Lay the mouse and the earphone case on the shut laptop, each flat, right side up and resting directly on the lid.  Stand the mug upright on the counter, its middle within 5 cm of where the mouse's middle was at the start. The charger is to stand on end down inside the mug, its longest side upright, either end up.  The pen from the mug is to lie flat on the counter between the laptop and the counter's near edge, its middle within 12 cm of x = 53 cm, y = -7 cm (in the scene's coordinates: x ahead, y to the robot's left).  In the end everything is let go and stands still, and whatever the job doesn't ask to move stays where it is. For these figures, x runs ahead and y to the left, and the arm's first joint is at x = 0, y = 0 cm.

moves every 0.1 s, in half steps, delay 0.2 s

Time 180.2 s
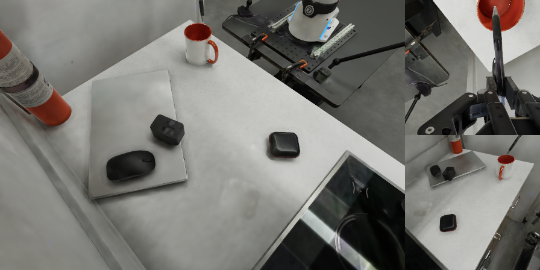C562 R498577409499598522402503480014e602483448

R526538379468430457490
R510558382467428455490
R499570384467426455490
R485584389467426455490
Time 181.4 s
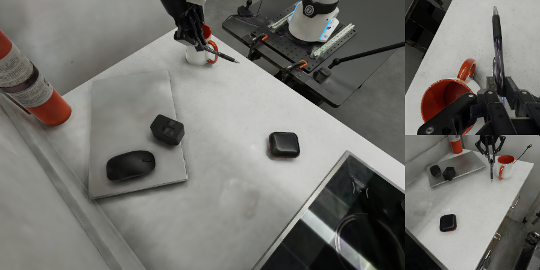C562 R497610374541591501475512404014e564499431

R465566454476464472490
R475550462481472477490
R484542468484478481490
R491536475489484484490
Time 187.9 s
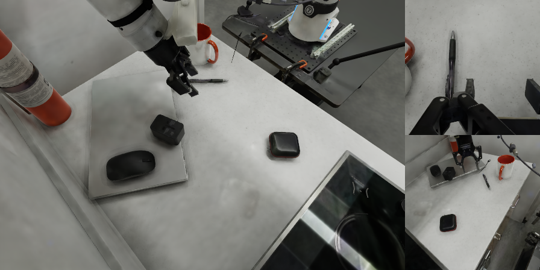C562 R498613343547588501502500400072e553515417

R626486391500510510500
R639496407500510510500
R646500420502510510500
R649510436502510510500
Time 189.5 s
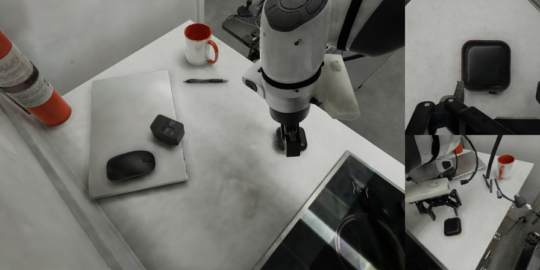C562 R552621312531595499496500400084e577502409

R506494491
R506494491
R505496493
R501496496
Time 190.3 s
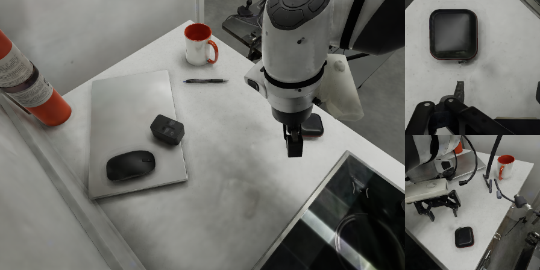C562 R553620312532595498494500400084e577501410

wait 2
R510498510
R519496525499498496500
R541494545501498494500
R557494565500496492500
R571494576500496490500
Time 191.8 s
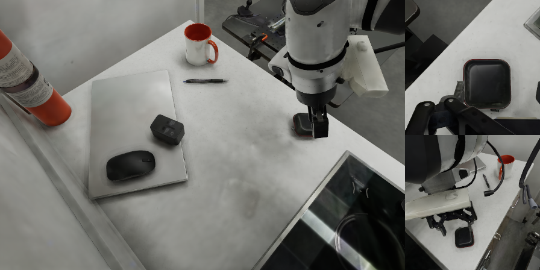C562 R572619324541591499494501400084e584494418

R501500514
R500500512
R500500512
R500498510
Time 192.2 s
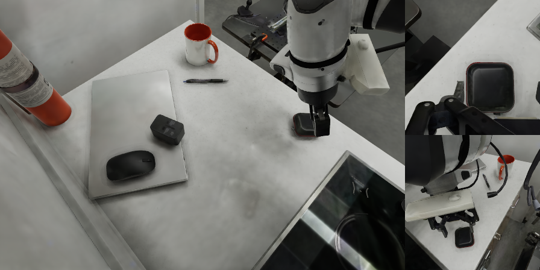C562 R573619324541591499495501400084e585494418

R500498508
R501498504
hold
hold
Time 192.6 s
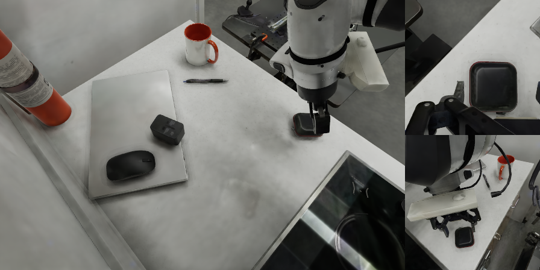C562 R573619326541591498496500400084e585493419

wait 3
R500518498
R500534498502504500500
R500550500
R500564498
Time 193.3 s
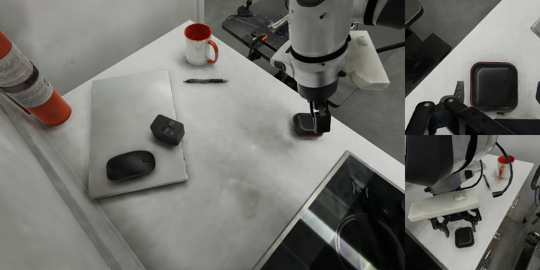C562 R573620326540592498495500400084e585493419

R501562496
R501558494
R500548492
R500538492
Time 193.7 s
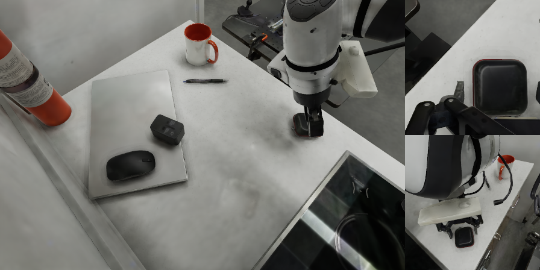C562 R573627327540592498494500400084e583495417

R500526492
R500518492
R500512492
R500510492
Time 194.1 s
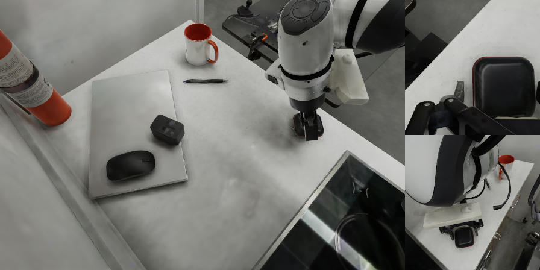C562 R573631327540591498493500400084e582496415

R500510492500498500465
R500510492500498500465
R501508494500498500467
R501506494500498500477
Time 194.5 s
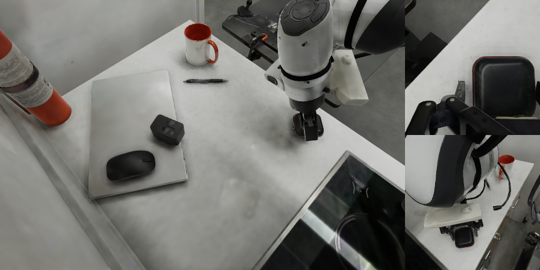C562 R573631327540591497494500400072e581496415

R501508494502498500477
R499506496502500500477
R498506498
R496506501
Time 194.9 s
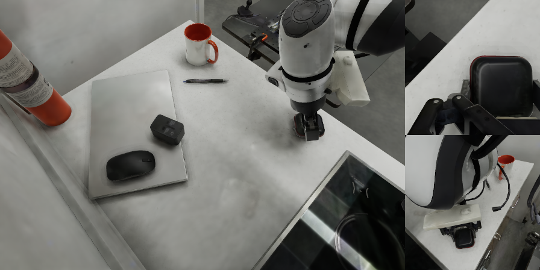C562 R573631326540591497494500400072e581497415

R496506503
R496506503
R497484505
R497462505
R495448505
R491434508
R470430514504504499490
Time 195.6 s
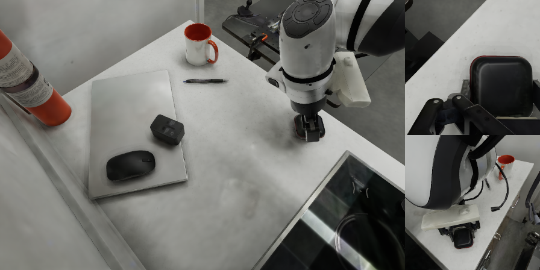C562 R573630324540591497495499400072e582496415

R451430519504508499490
R416434528504512499490
R388436533504514497490
R357438539504516497490
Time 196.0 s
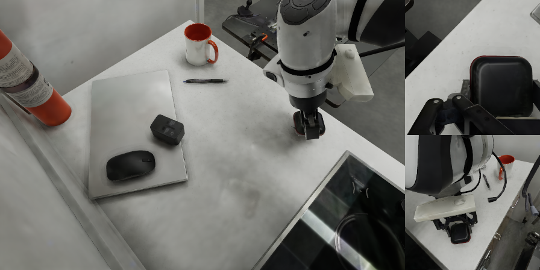C562 R567624324540592496493498400072e582495417

R337440541504516497490
R325444543504516499490
R323454541506514499490
R322464539506512497490
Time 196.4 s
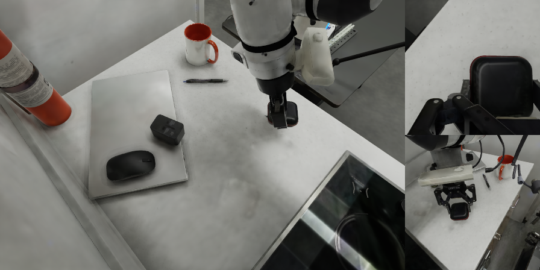C562 R544616328539591491482498402072e577496419

R322472537506512497490
R318480536506514497490
R316484539506514497490
R316488541506516497490
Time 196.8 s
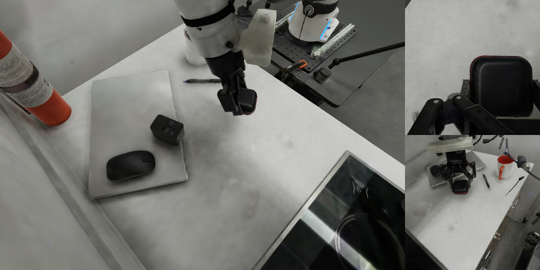C562 R518612334538592487474498404072e569500420

R314492541506516497490
R317500543506516497490
R319508544506516497490
R335518541505516495490
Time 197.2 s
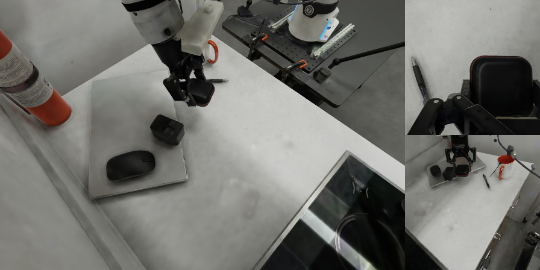C562 R491612339537592484464498407072e557510418

R351524540505516495490
R378530533506516497490
R402532529506516497490
R434532518506514497490
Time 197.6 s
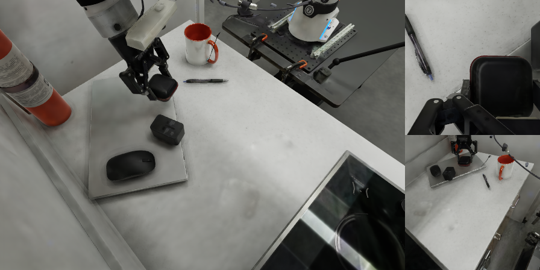C562 R469616345536591481457498410072e546523417

R458530514506512497490
R476526511506510497490
R486520511506508497490
R490512512506506497490
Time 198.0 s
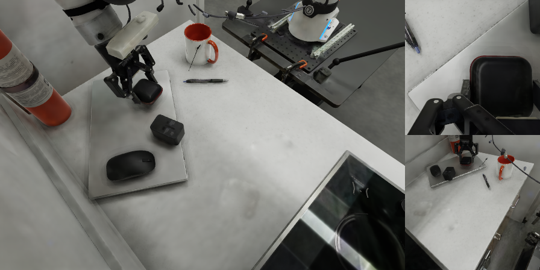C562 R461624346535591480454498411072e540533417

R490506512504506497490
R492508512504506499490
R494510513504506497490
R494510513504506497490
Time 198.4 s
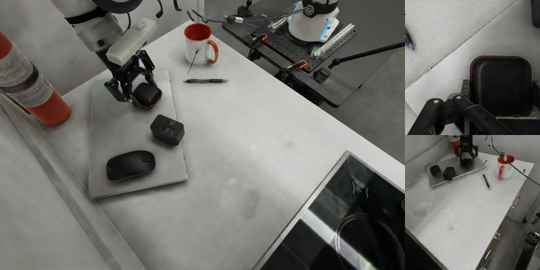C562 R461626346535591480453498412072e539536416

R494510513504506497490
R494510513504506497490
R494510513504506497490
R494510513504506497490
R494510513504506497490
R494510513504506497490
R494510513504506497490
R494510513504506497514
R494510513504506497512
R494510513504506497512
R494508513504506499506
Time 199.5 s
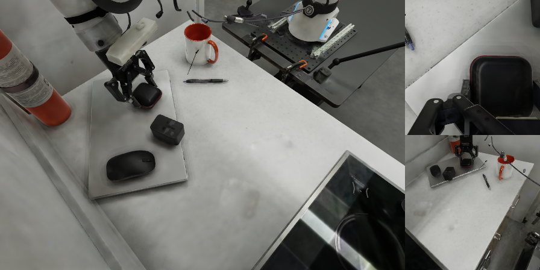C562 R461626346536591480453499412078e539536416

R492498510
R491488508
R495490505
R498492502
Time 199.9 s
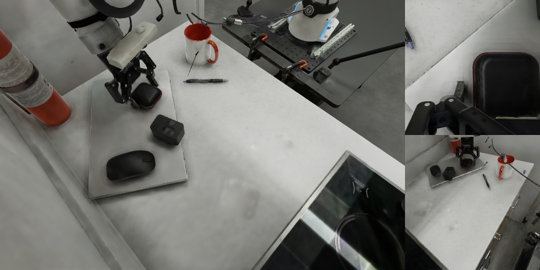C562 R460628347536591480451500413084e538537417

R502494502
R504496501
R506496499
R506476499
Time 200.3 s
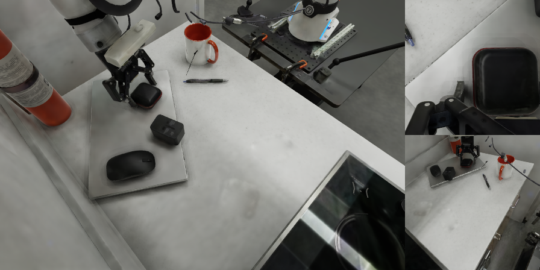C562 R459628348535591480451500413084e538537417

R506456499
R506440499
R510430500
R518436497505498503500
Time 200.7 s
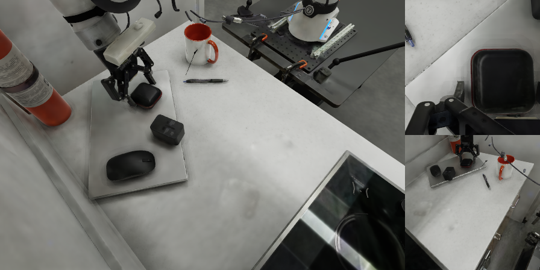C562 R459624347534592480450499413084e539536417

R523444492510496508500
R534452477516496521491
R545456469522496532491
R557458455529496547492
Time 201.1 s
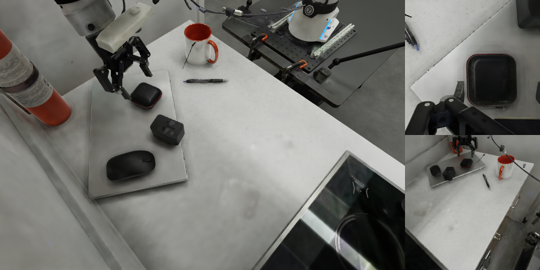C562 R459615345530594482451499413082e543530415

R568458451535496558500
R576462447537496566500
R579470446538496570500
R578482449538498570500
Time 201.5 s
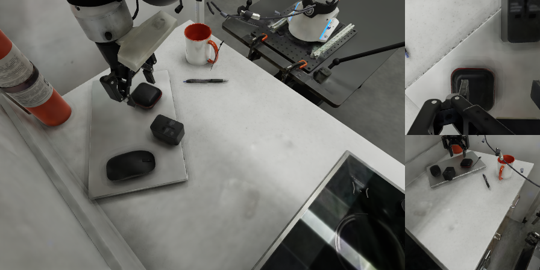C562 R464609333502600498454499411074e555519409

R570494452537498568500
R558506461532498563500
R542514466529498556500
R524518477523498545500
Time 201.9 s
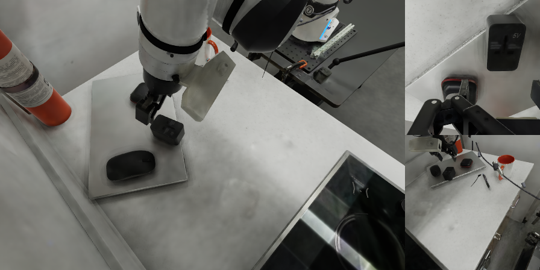C562 R476606321466592517455500410074e571513400

R507520484519498537500
R495522497515498528500
R489522504512500522500
R487516508508500513500
